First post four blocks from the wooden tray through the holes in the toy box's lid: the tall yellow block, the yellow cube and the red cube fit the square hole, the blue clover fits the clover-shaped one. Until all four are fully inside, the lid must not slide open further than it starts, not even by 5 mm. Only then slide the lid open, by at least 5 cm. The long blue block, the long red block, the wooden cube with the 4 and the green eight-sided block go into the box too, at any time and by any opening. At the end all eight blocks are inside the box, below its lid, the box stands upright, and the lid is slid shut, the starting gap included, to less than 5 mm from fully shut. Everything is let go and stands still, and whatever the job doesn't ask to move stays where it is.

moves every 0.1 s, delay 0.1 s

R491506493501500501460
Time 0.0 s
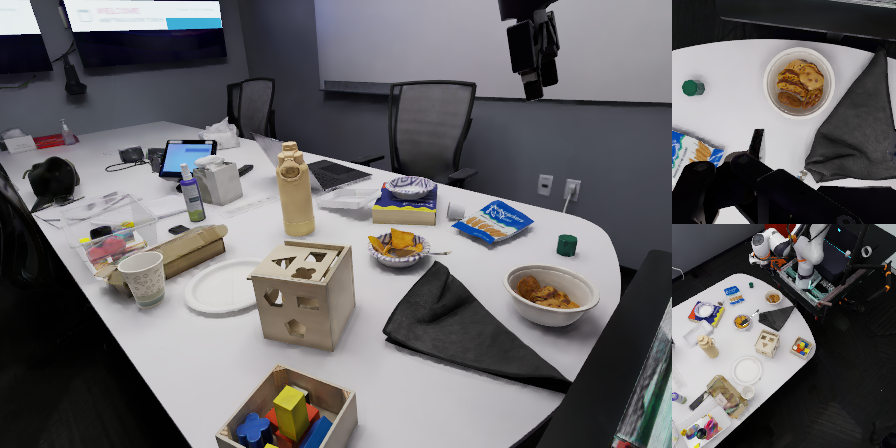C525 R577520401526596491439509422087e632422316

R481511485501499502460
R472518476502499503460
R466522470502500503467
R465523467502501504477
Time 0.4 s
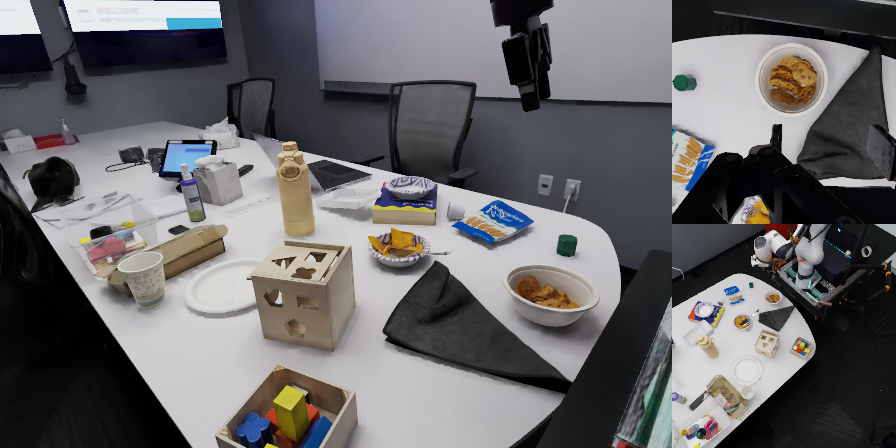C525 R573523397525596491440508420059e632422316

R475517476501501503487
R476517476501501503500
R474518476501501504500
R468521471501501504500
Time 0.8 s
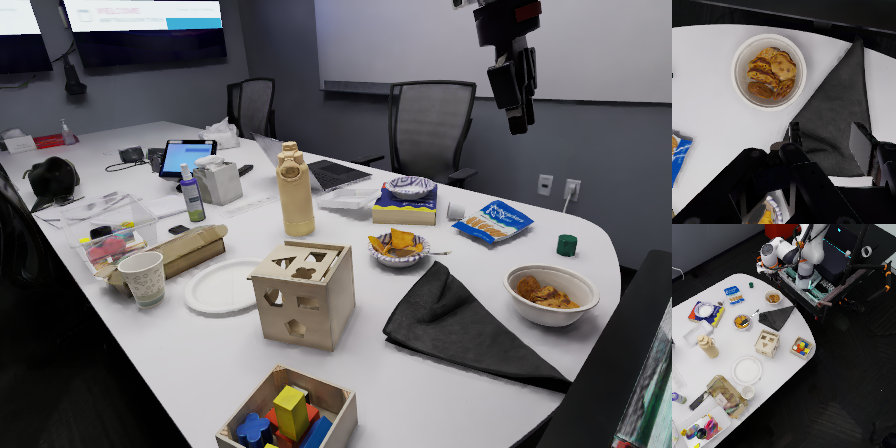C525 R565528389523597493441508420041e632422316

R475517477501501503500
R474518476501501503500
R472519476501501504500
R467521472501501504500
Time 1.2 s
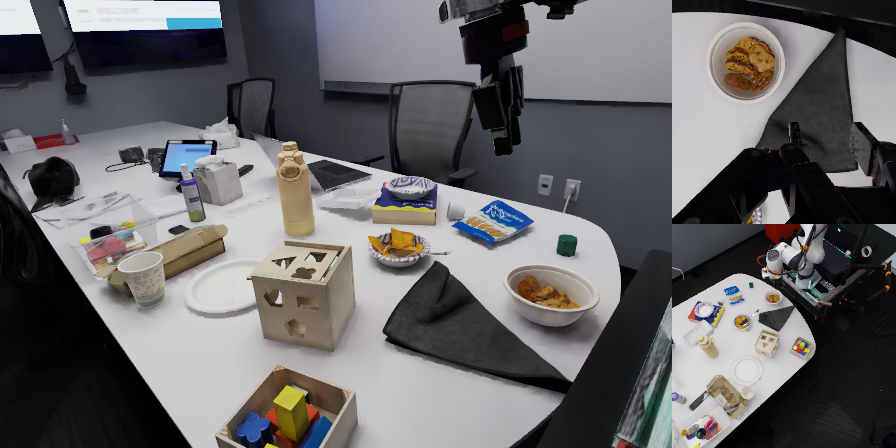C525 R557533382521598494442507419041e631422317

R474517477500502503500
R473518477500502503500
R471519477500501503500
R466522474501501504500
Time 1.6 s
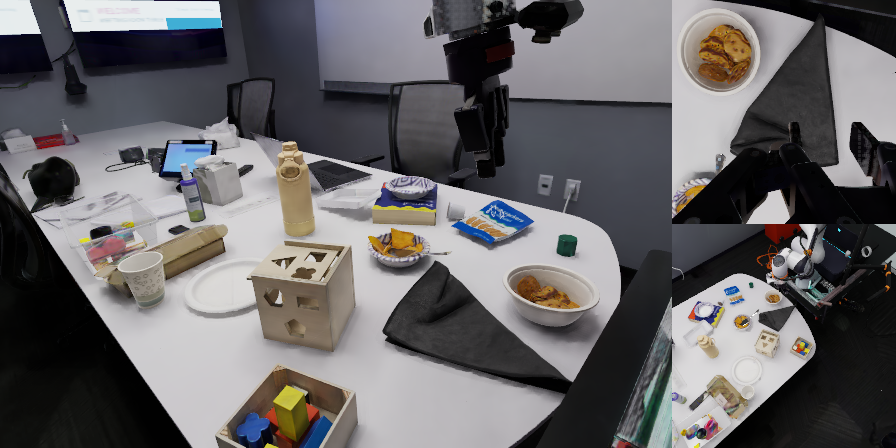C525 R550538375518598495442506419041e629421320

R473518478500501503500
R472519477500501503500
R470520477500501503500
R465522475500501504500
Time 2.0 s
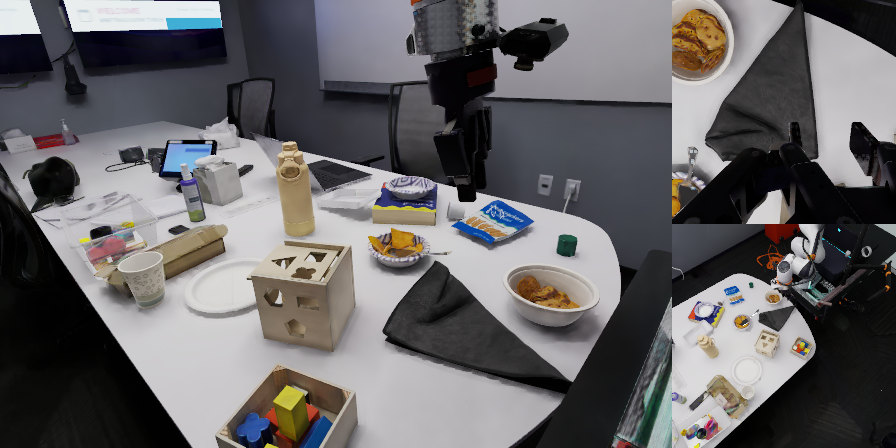C525 R542544369515599496443505418041e624420323

R472518480
R470518479
R466518479500502503500
R460520477500501503500
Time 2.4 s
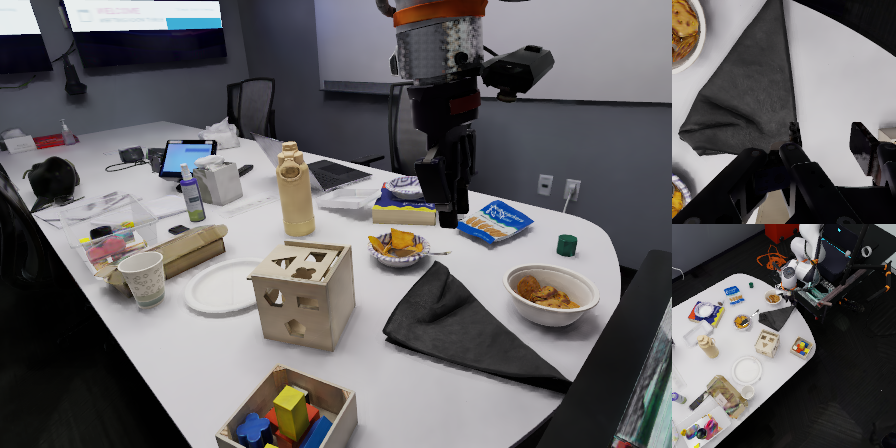C525 R534550363513599497444505418041e618419326

R467516480
R465517480499501502500
R462518481499502503500
R458521479499501503500
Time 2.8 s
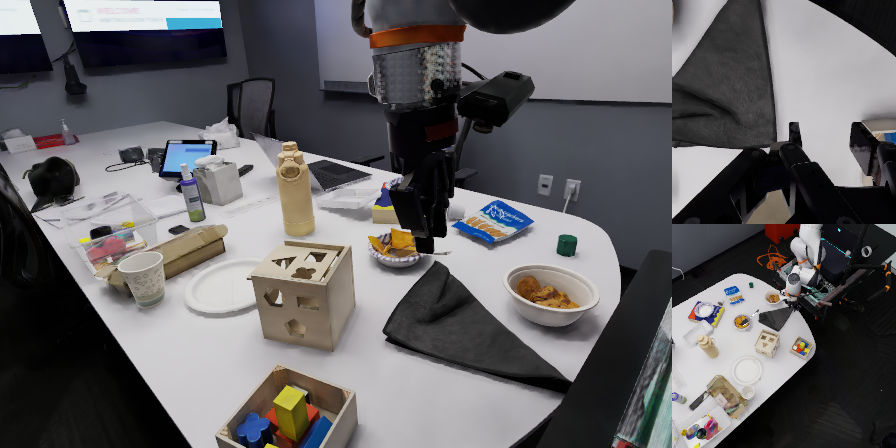C525 R527554357511599498444504417041e611418329

R466517483
R464519484499501502500
R461519486500501502500
R457521485501500503500
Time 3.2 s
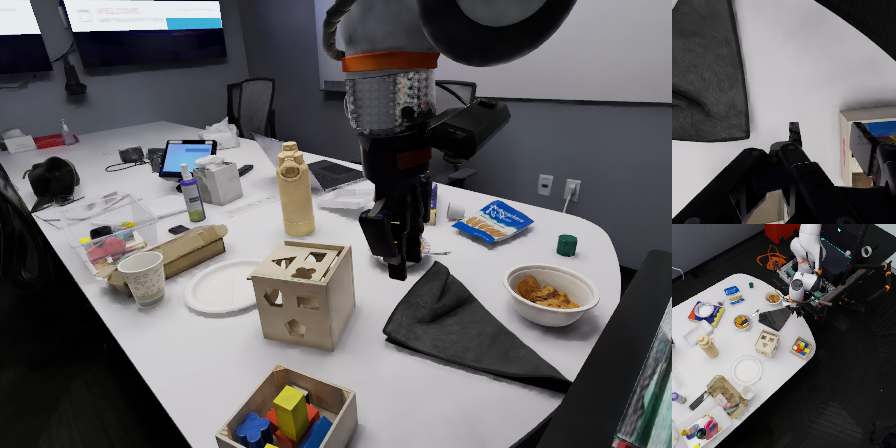C525 R517560351507600497444501417041e601419334

R465517488
R463519487
R461520488501500502500
R455522487
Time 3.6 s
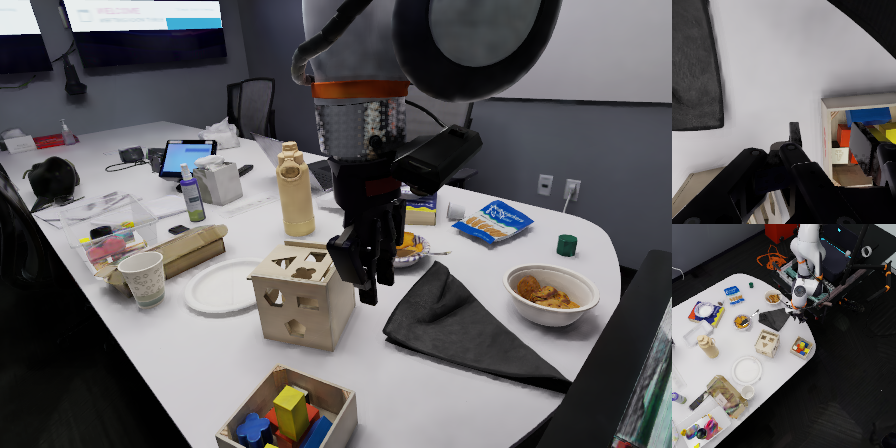C525 R508565347505600497445501417041e591421338

R464518489
R462520488500500502500
R459521488
R455522487501500503500
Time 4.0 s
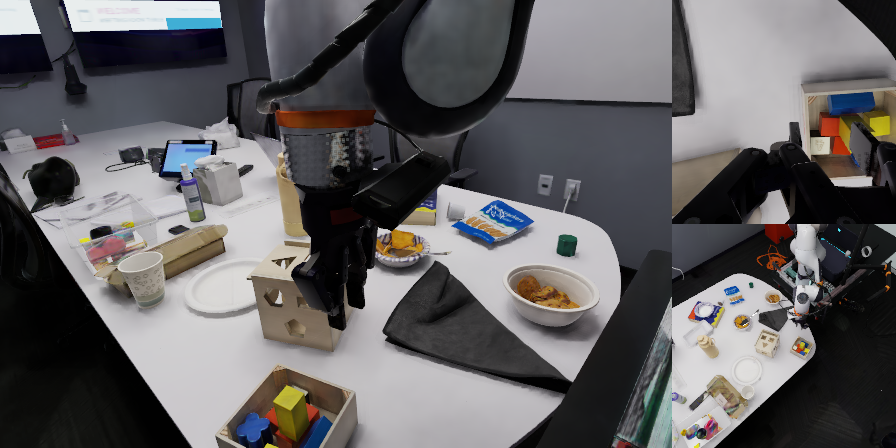C525 R498570343503600498446500416041e582425343

R464518490
R466519492
R468518494501501502500
R469516496
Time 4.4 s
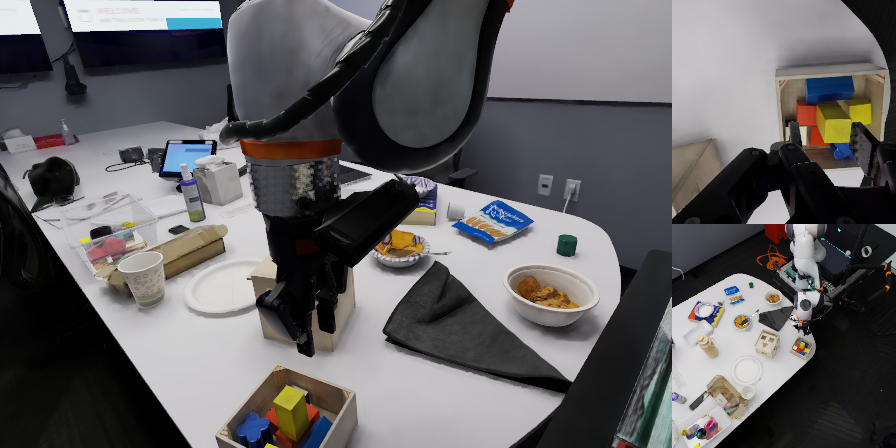C525 R489575339501600497446499416041e573429345

R472515496
R475513497502500502500
R480510499
R484509500
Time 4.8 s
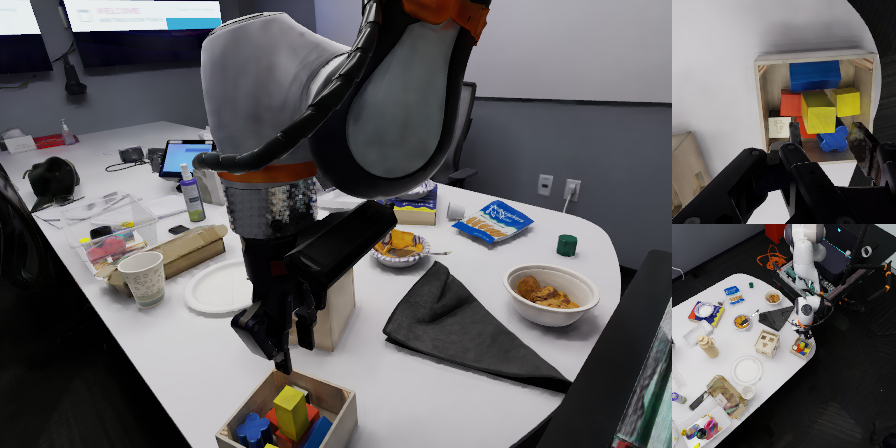C525 R482579337500600497447498416041e567433346

R488509501
R489510501
R490510502
R490511501
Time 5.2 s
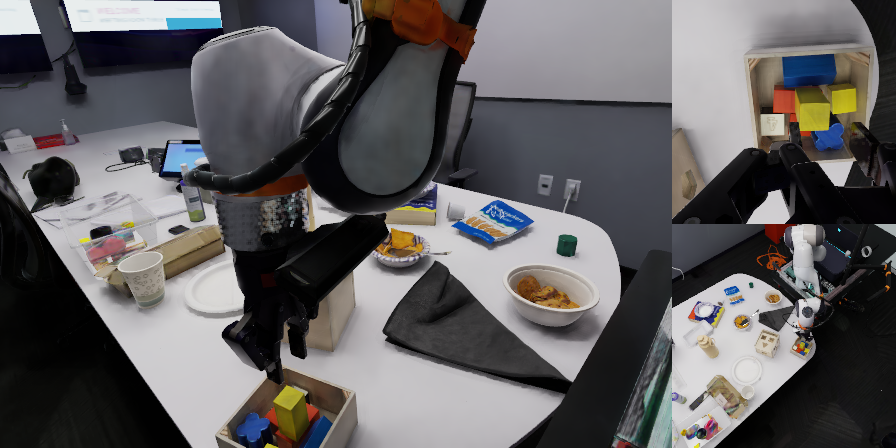C525 R480581336500600498447498415041e564435347

R491509502
R492506502
R493504503
R494502503
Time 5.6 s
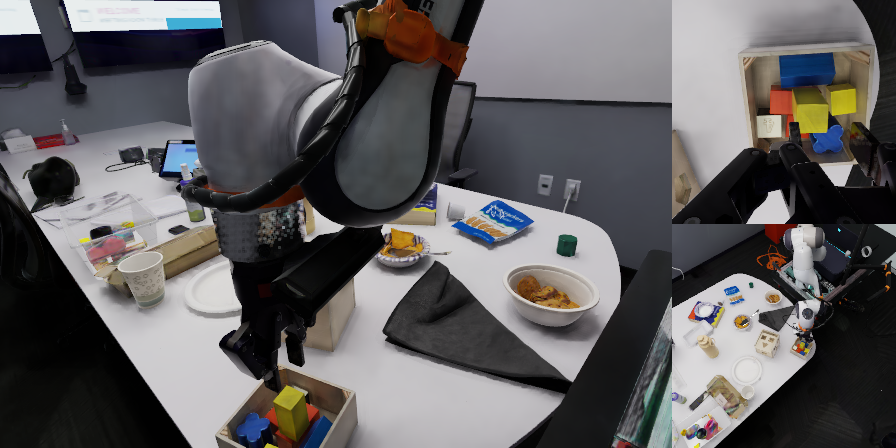C525 R479583335500600498447498415041e562437347

R494501503
R495501502
R497501501
hold
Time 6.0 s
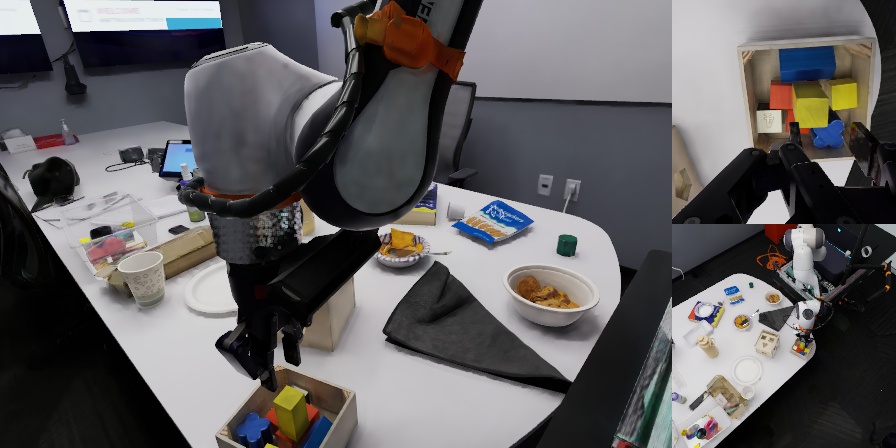C525 R478584336499600499446499416041e562437347

hold
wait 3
R501508501499499500500
R501516501
R502523501499498500500
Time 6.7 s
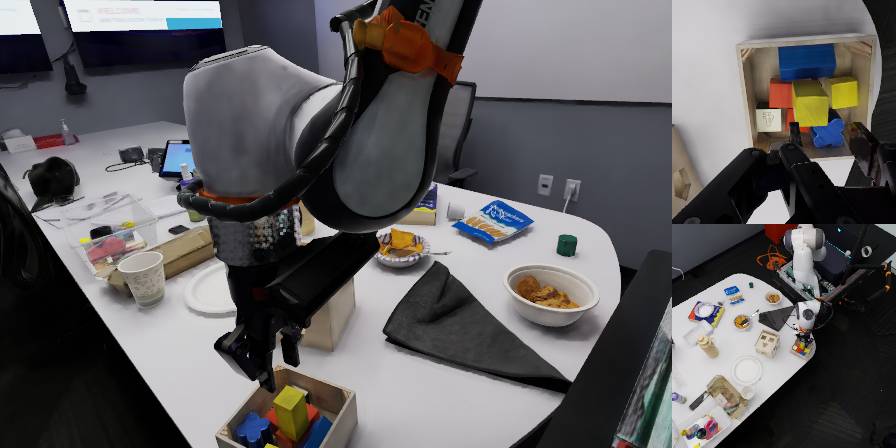C525 R478584336499600499446499416041e561438347

R502526501
R501522500
R499517500
R498513500
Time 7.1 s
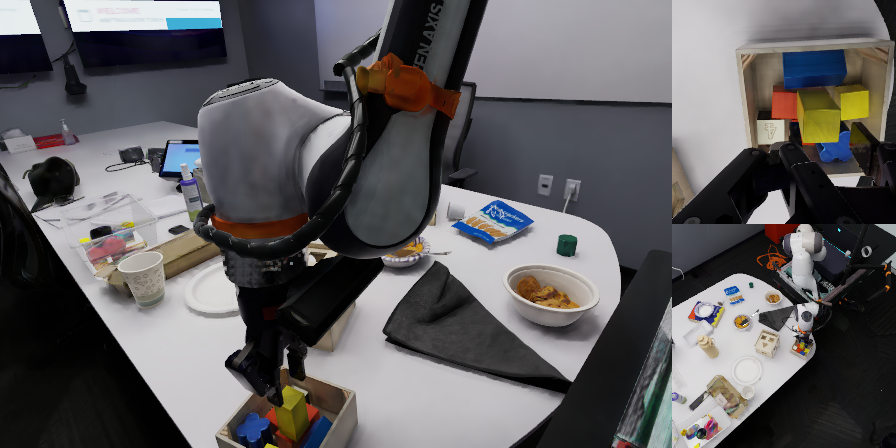C525 R479591336499600498447498415041e557441348

R498511500
R498510500
R499508499
R499508499
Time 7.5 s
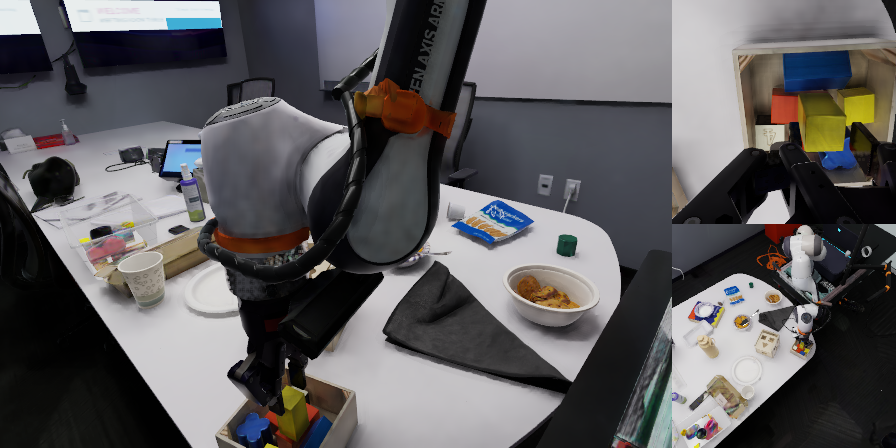C525 R479595336499600498448498415041e555444348

R500508500500500499500
R501508500
R500506500
R500503500
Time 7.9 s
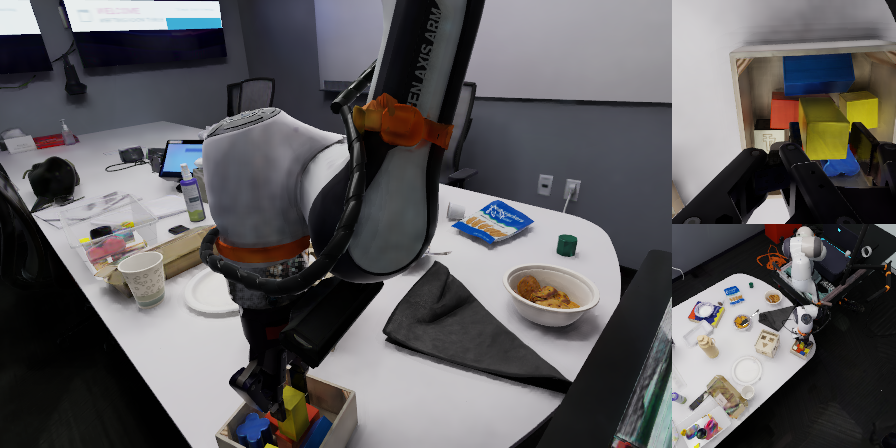C525 R479597336500600498448498415041e554445348

hold
hold
hold
R500500500500500500460
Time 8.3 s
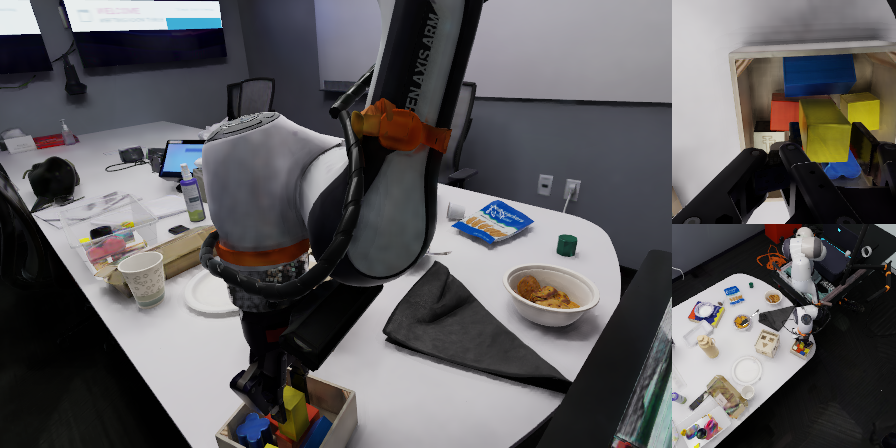C525 R479598336500600498448498415041e553446348

R500500500500500500460
R500500500500500500463
R500500500500500500471
R500500501500500500471
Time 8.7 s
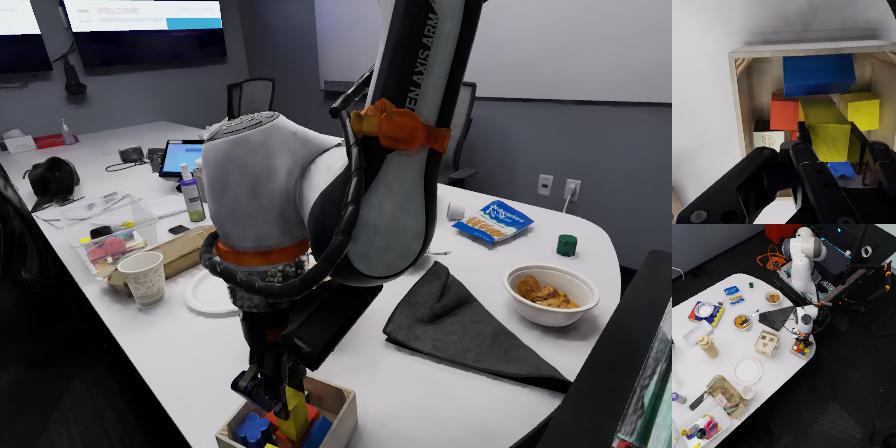C525 R479598336500600498448498415029e554445348

R500500500500500500471
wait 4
R501486500
R503473500500500499490
R503456503501499499490
R506443505501498500490
R509437513501497500490
R514438520501497500490
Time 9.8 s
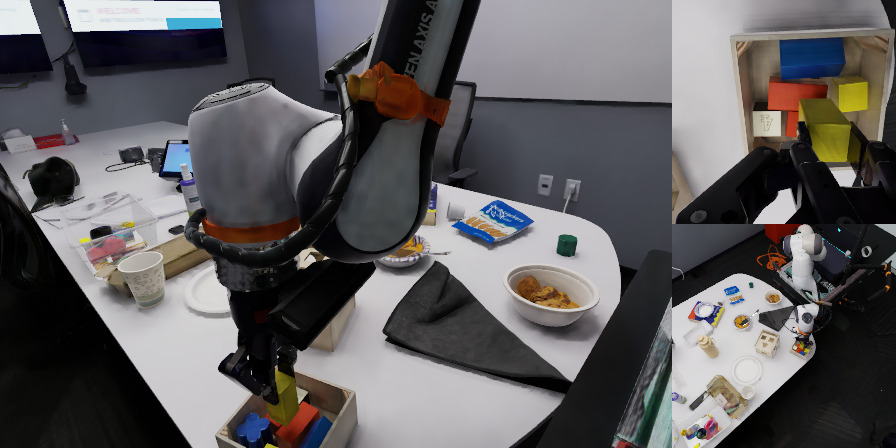C525 R476591337498600500448499414029e556442348

R520445531500496500490
R522452538500495501490
R523462542500495501490
R523470543500495501490
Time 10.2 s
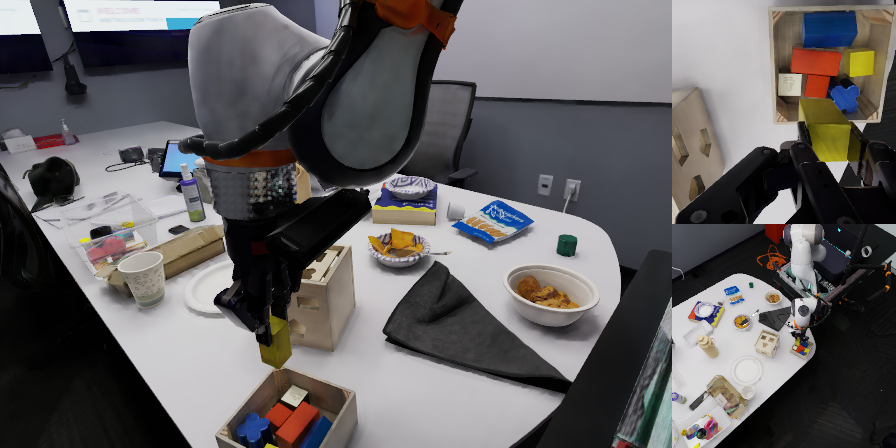C525 R475574347495600502451499413029e567434348

R522477536500495500490
R520481534500495501490
R518482535500495501490
R517482538499495502490
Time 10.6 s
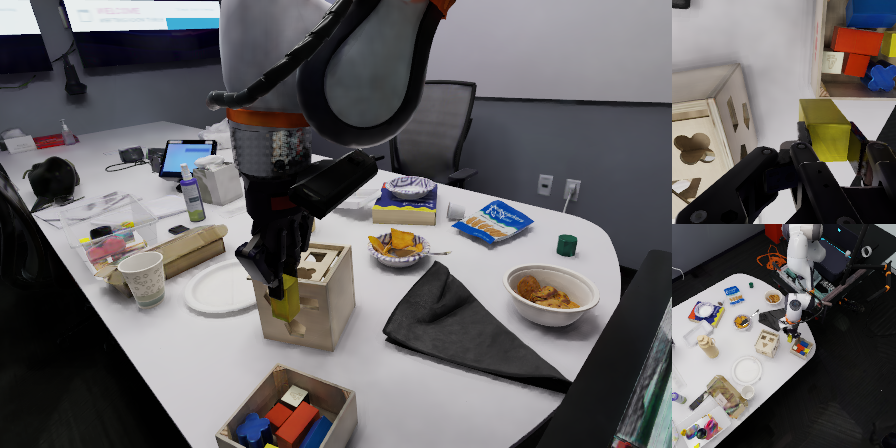C525 R478569360493600504454500411029e573430350

R515485530499496502490
R514485532499495503490
R514485533500495503490
R514485538500495503490
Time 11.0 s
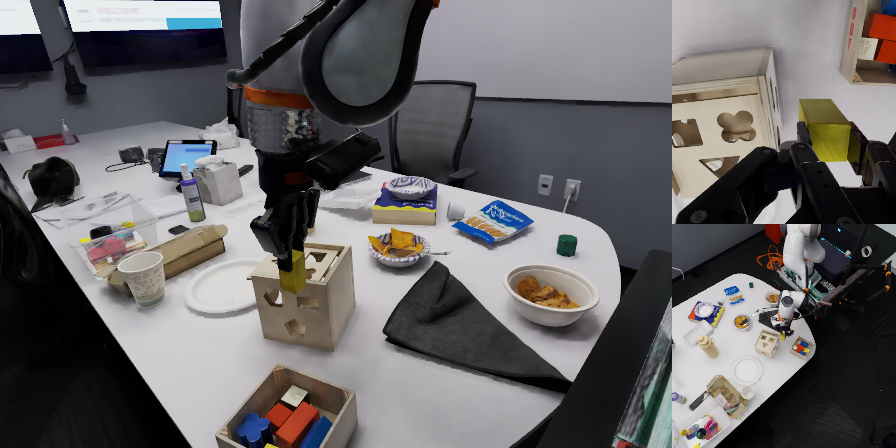C525 R479566371491599505456500410029e576429352

R513486531500496503490
R513486533500496503490
R512486534500495504490
R511485539500495504490
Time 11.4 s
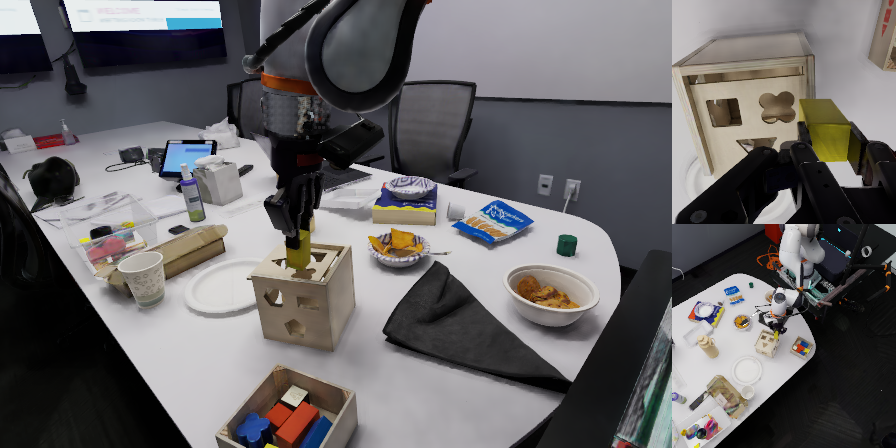C525 R481563384488599506459500409029e578428355

R510487530499496503490
R509491533499496503490
R506493533500496504490
R504495531500496504490
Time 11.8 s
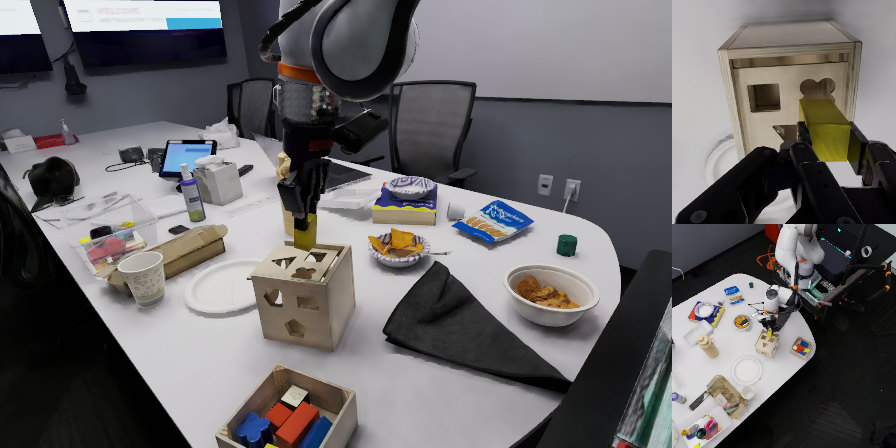C525 R483561394486599506461500408029e580428357

R503503528500496504490
R500509522499496503490
R498513517499496503490
R497512512498497503490
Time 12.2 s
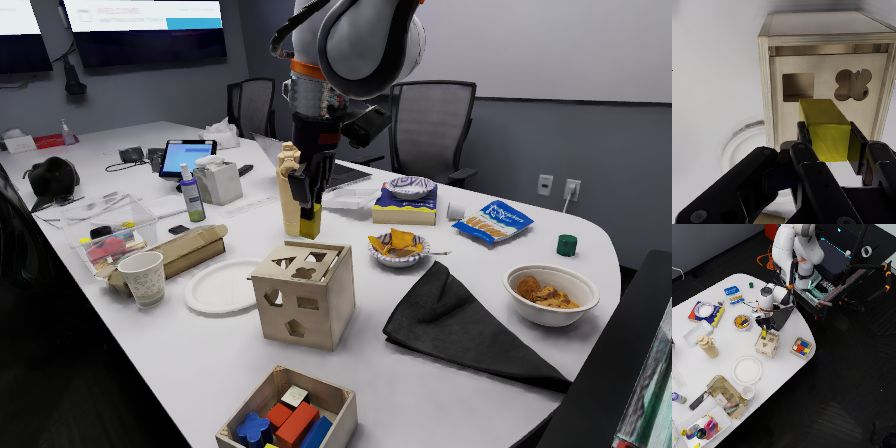C525 R485561404482598508464501407029e581429359

R497512508498498502490
R498511504498498502490
R499510502
R499510501
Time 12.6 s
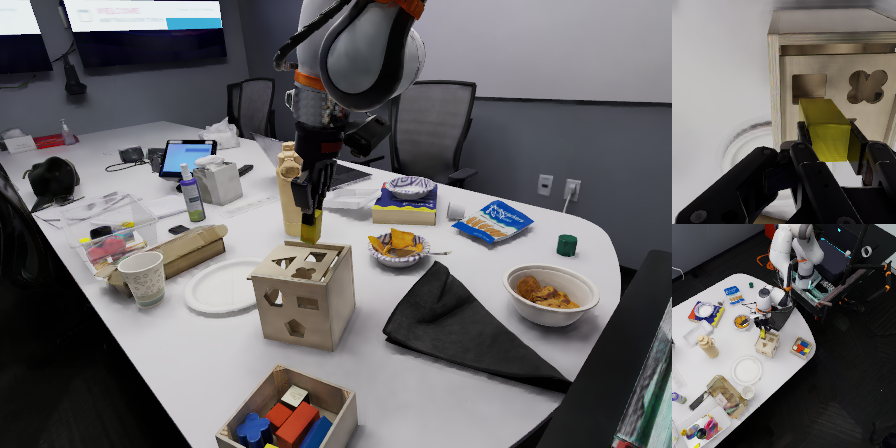C525 R484565406481598507464500407029e579431362

R500510501
R501510502
R501508502
R501505502
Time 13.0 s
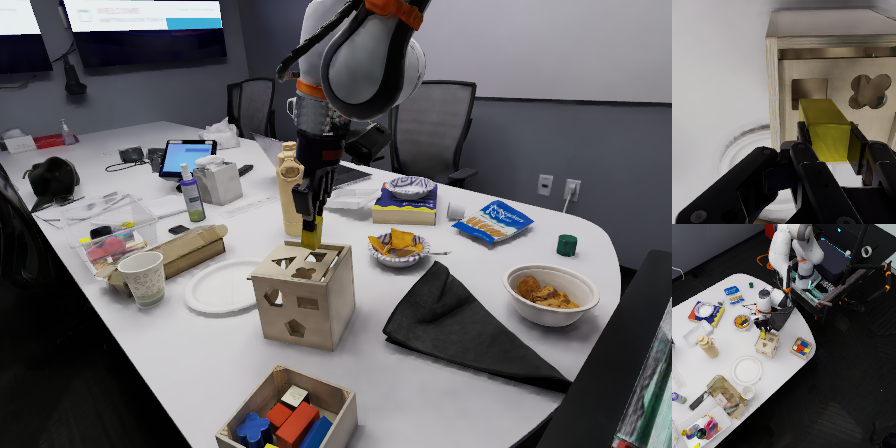C525 R484568406481598506464499407029e578432364

R500503501
hold
hold
hold
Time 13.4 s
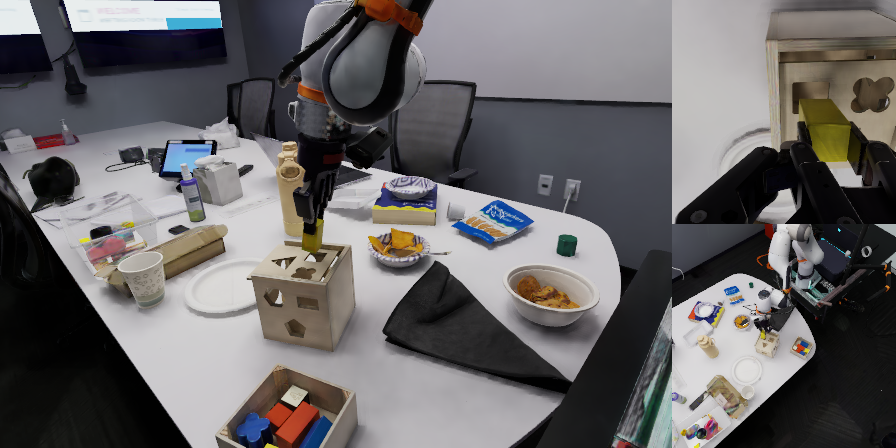C525 R485569406481598506464499407029e577433364

hold
hold
hold
hold
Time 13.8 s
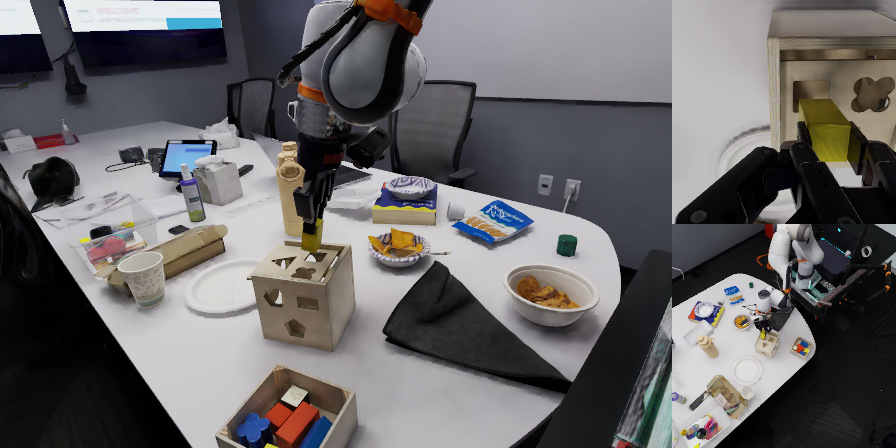C525 R484569406480598506466499406029e577433364

hold
hold
hold
hold
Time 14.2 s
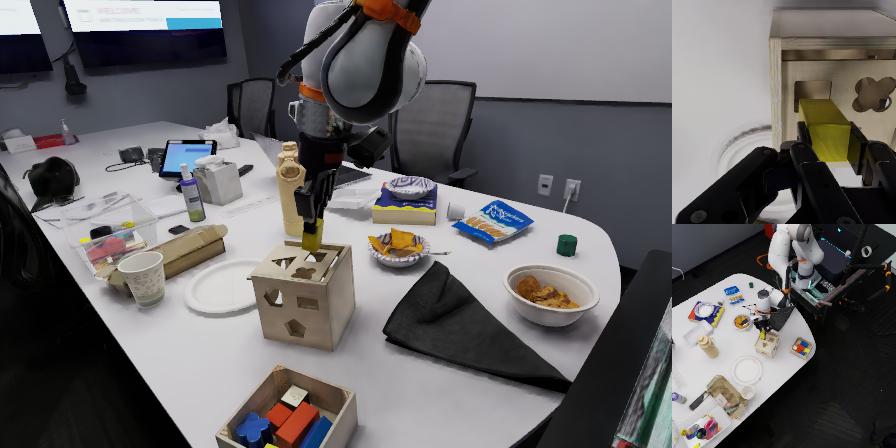C525 R485569406480598506466499406029e577433364

hold
R500501499500498499490
R501503500500497499490
R501506500
R501508501
R500509501
R499509502
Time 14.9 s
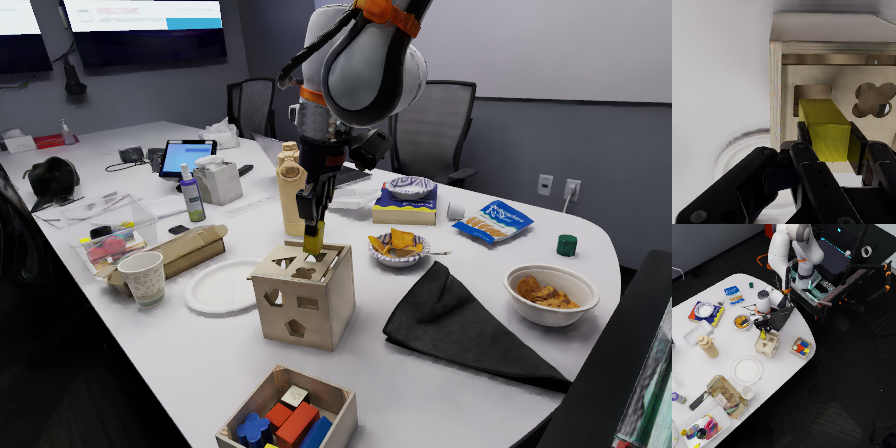C525 R485571406481598505468498405029e577433365

R499508502
R499508503
R499506503
R499503504
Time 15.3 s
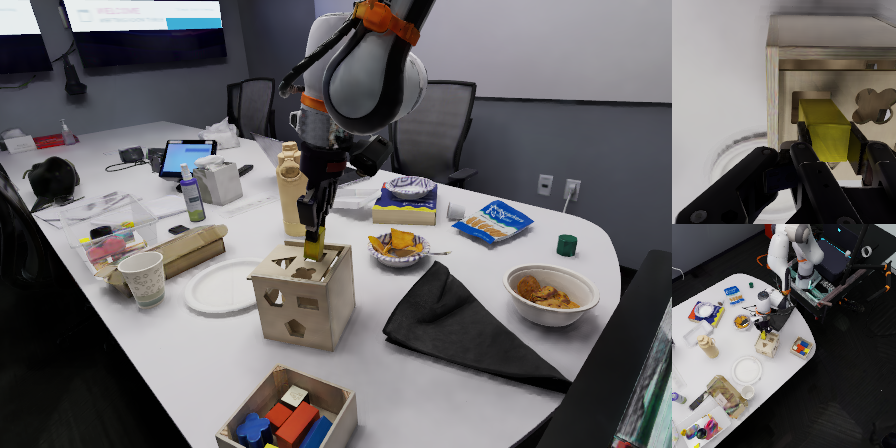C525 R485573406480598504468498405029e576434366

R500502504
R500503504
R500503504
R500502504
R500502504
R500502503
hold
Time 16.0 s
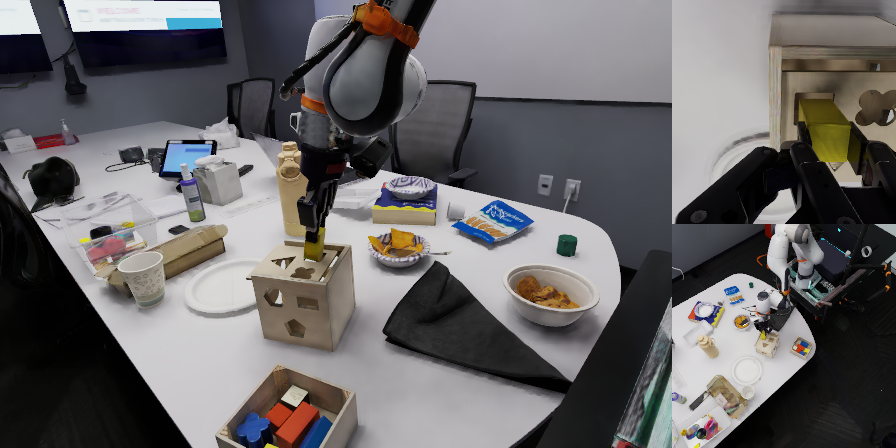C525 R485574406480598504468498405029e575435367

hold
R499498499
R499498498
R500498499
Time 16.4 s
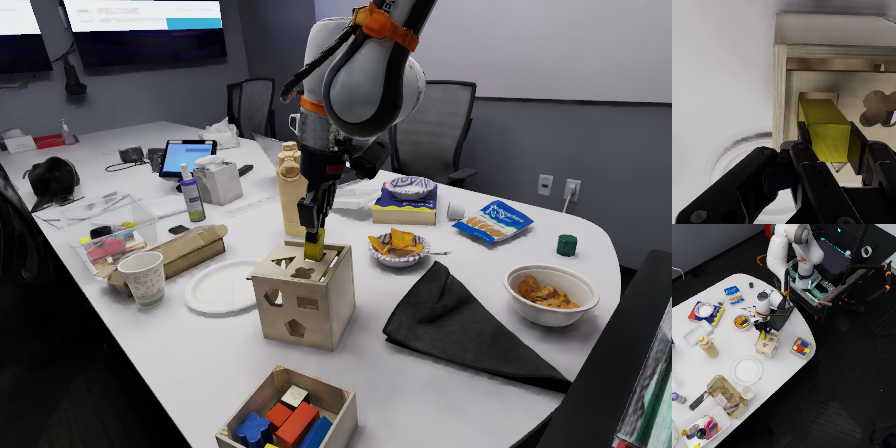C525 R485574407481598505469499405029e575435367

hold
hold
hold
hold
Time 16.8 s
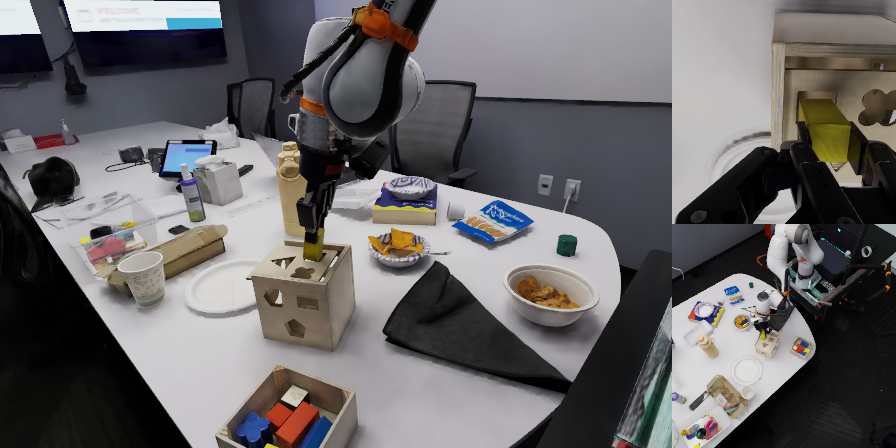C525 R484574407481598505469499405029e575435367

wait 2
R503499498
R506499497
R508499496
R511499495
R511500495
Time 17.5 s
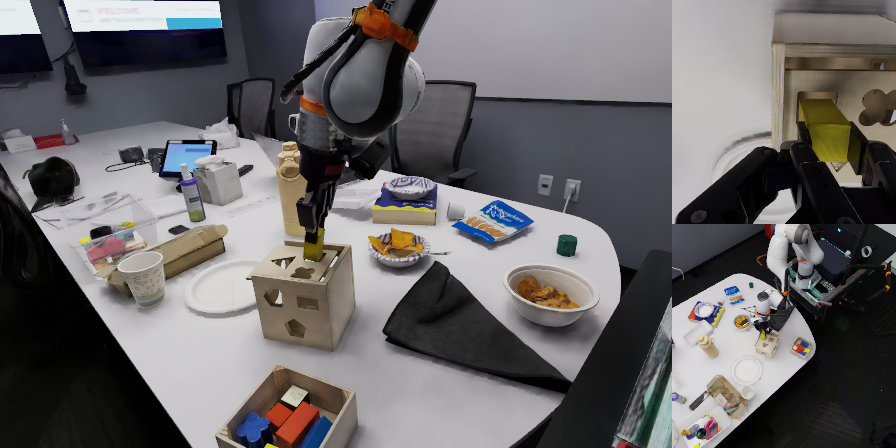C525 R485574407481598505468499405029e575435367

R510501496
R507504497
R505508498
R504507498
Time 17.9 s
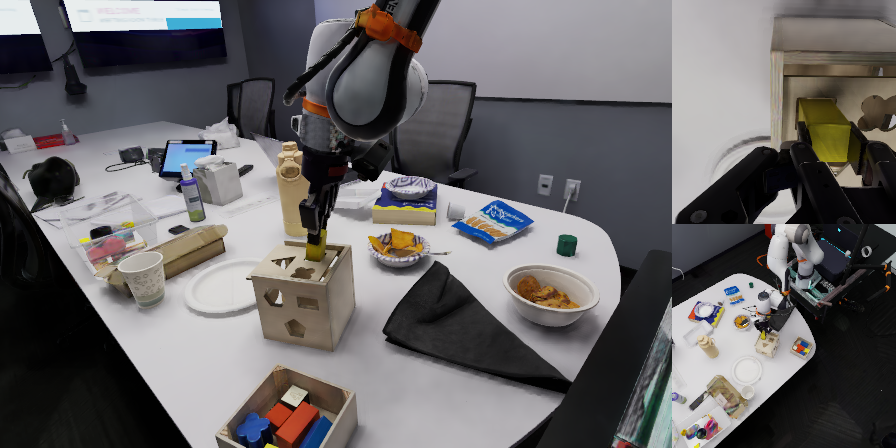C525 R486575406481598505468499405029e575435367

R503510498
R502513498
R501515498
R500514498
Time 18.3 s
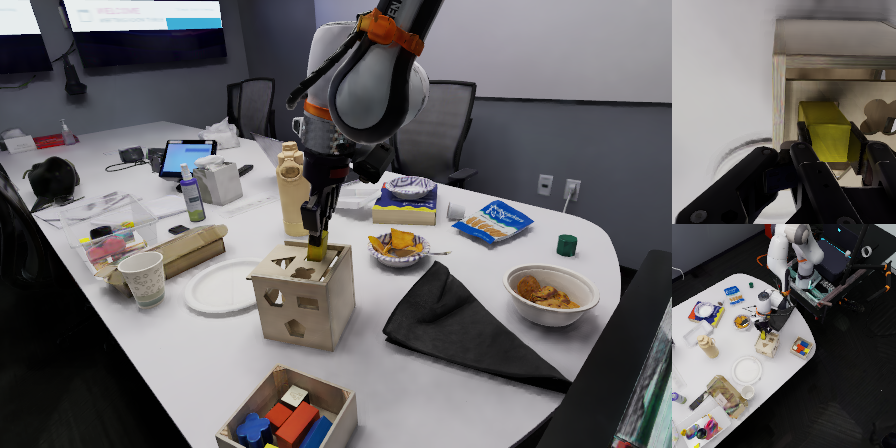C525 R486576406481598506468499405029e575435367

R500514498
R499514499
R499513499
R499511500
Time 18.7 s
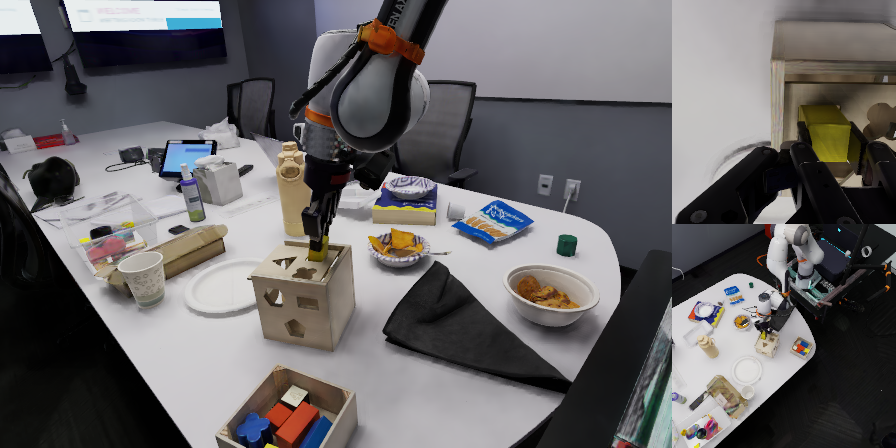C525 R486578406481598506468499405029e573436367

R499509500
R498507500
R498506500
R498506500
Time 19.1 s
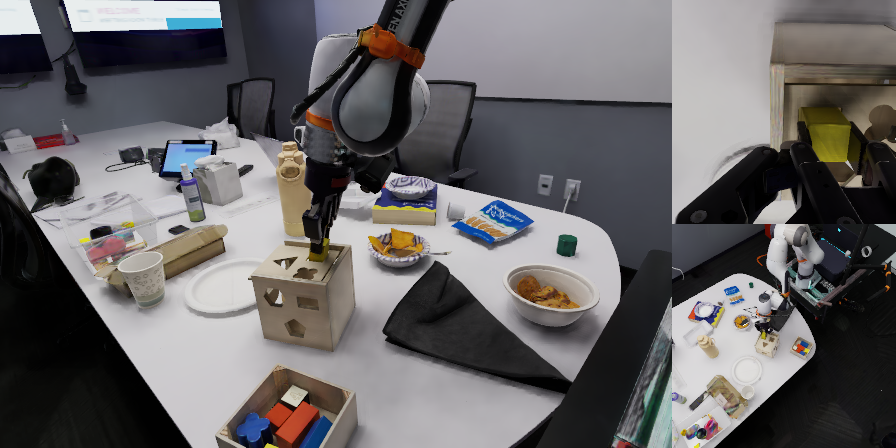C525 R486579406481598506468499405029e573437368

R498506500
R498505501
R499503501
hold
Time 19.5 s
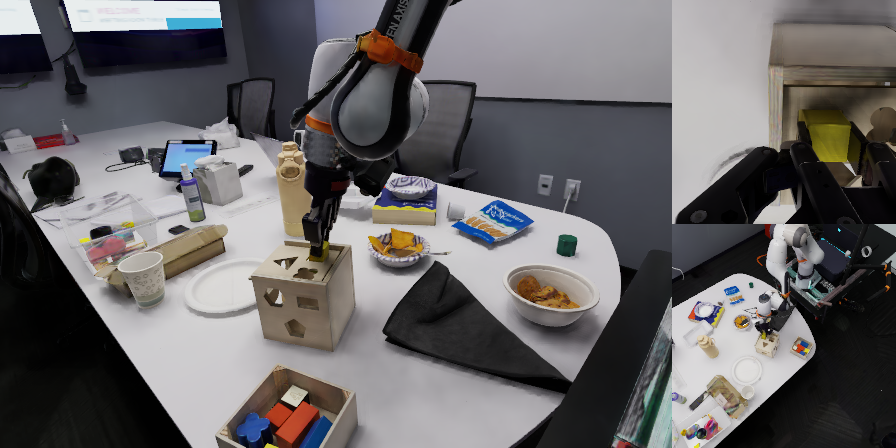C525 R486581406481598505468499405029e572438369

hold
R500498500
R500498500
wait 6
R501499499500500500515
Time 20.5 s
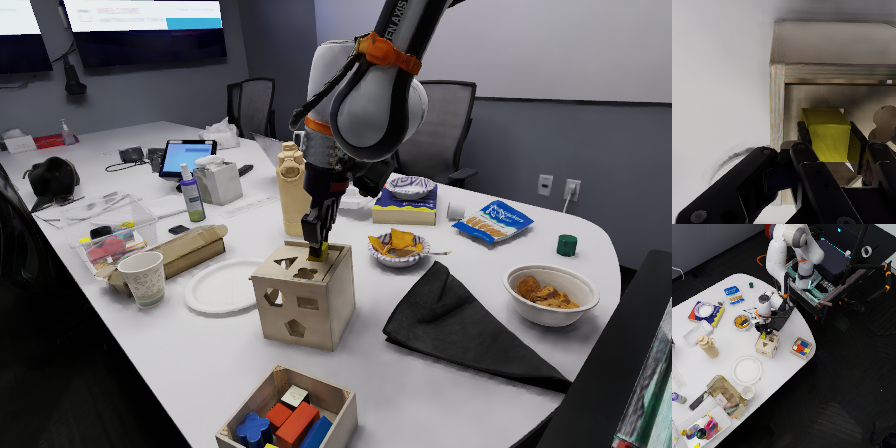C525 R486581406481598505468499405029e572438369

R501499499500500500515
R501499499500500500515
R501499499500500500508
hold
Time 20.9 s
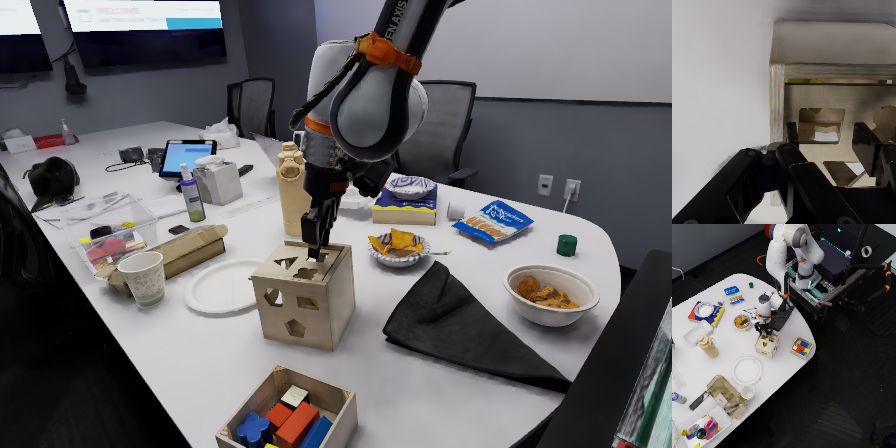C525 R486581406481598505468499405044e572438369

hold
hold
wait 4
R502489497
R503478495499500498500
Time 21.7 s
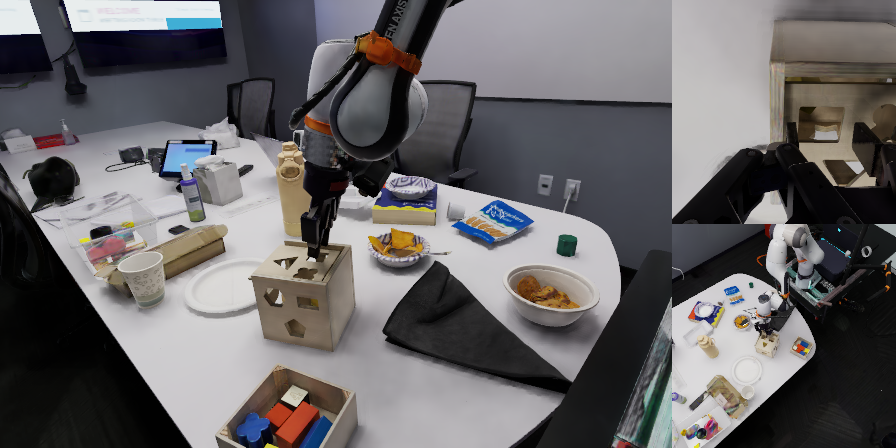C525 R486581406481598505468499405044e572438369

R500474484498501497500
R498473473498502496500
R494482462498504497500
R491492454498504497500
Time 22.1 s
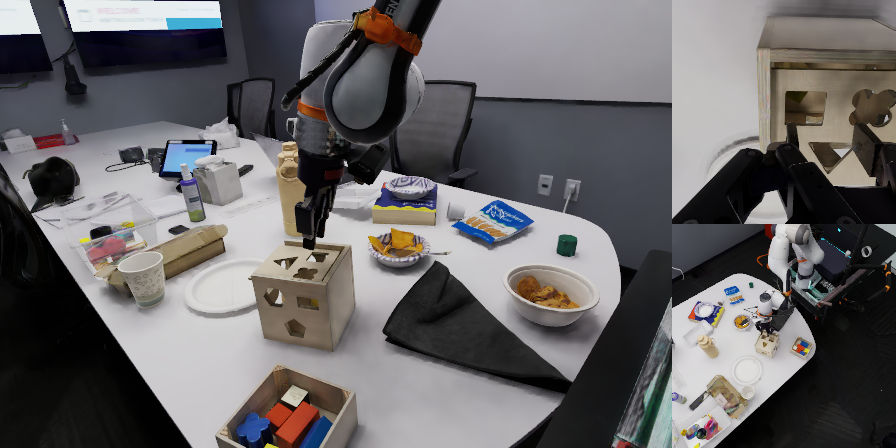C525 R484574403482598506468499405044e574435365

R491500453498504497500
R491505455498504496500
R492507458498504495500
R492508459499505494500
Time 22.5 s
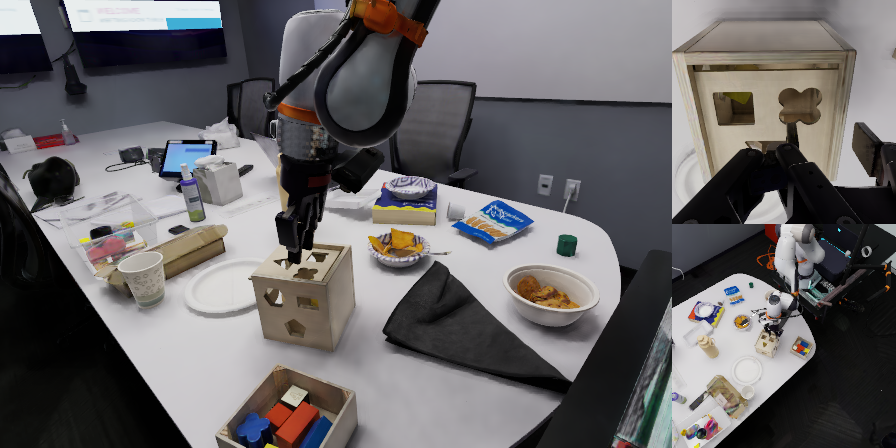C525 R480573387483598504466498406044e573433359

R494507471499504495500
R493507471499504495500
R490508470499504495500
R488509466499504495500
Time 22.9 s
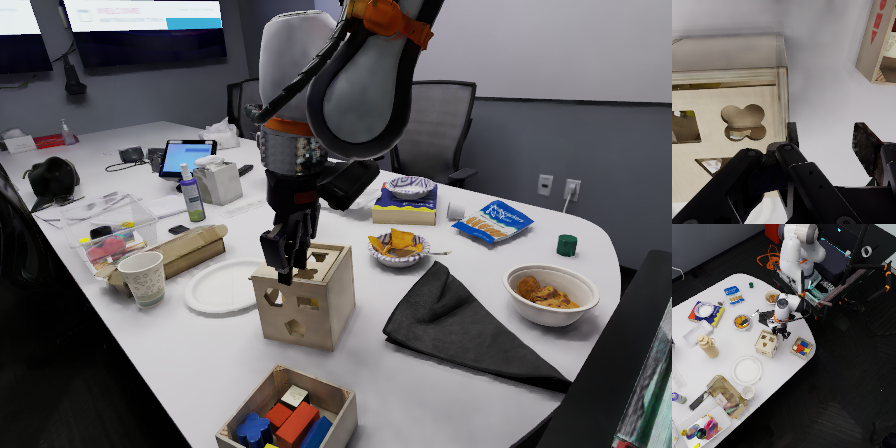C525 R478574376486599503463498407044e570433355

R488508473499503496500
R486510470499503495500
R485513469499504495500
R482515464499504495500
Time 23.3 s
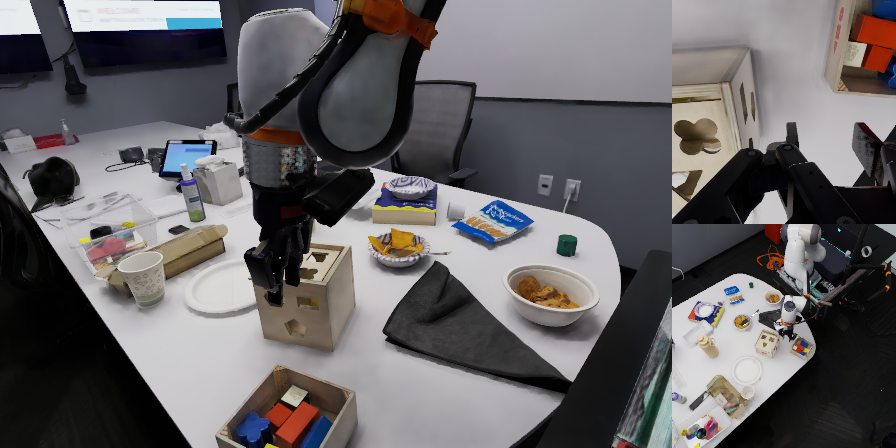C525 R476575364489599502460498408044e568433351

R484514472499503495500
R484516471499503495500
R483518470499504495500
R482520469499504495500
